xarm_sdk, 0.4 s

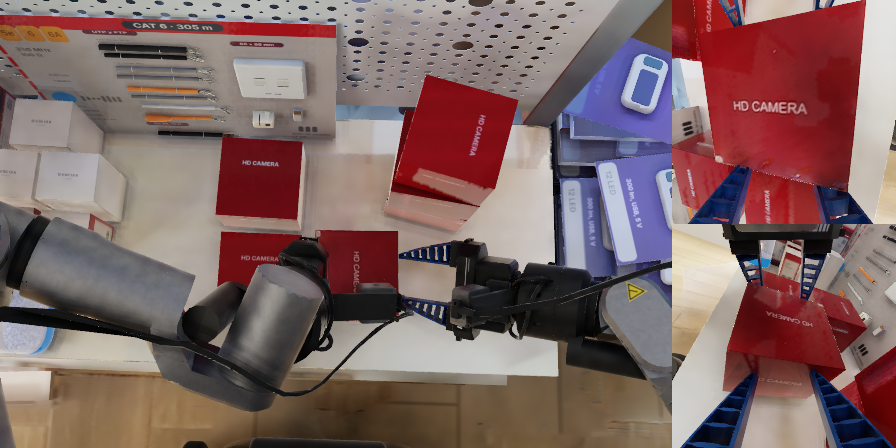R 308 -94 92, 15 89 -42, 94 0 35, 51. L 305 27 100, 34 -14 -93, -94 -1 -34, 51. Camera 198 -8 994, 19 1 -98, 4 -100 0
right.set_servo_cartesian([308.3, -93.9, 91.6, 140.4, -56.9, 124.9])
right.set_gripper_position(430)
left.set_servo_cartesian([304.8, 26.6, 100.5, -160.0, -8.0, -92.3])
left.set_gripper_position(428)

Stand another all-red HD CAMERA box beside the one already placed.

right.set_servo_cartesian([306.3, -89.2, 83.4, 139.6, -57.7, 125.8])
right.set_gripper_position(422)
left.set_servo_cartesian([304.5, 17.5, 91.1, -159.8, -9.3, -93.5])
left.set_gripper_position(418)
